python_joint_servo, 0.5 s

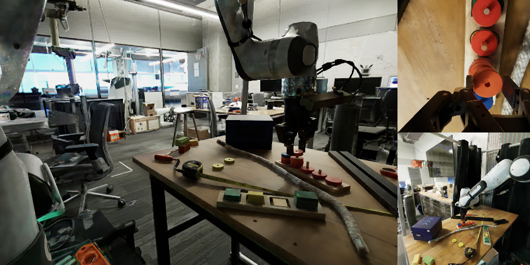R joints -13 29 12 -104 -8 139 -68, 676 -28 67, 11 -1 -99, -93 34 -11, 35. Camera 62 -300 259, 63 75 -21, 76 -65 -2
arm.servo_j([-0.233, 0.511, 0.207, -1.823, -0.132, 2.422, -1.184])
arm.gripper.move(0.035)

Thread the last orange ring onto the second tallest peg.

arm.servo_j([-0.228, 0.535, 0.204, -1.799, -0.138, 2.423, -1.180])
arm.gripper.move(0.000)
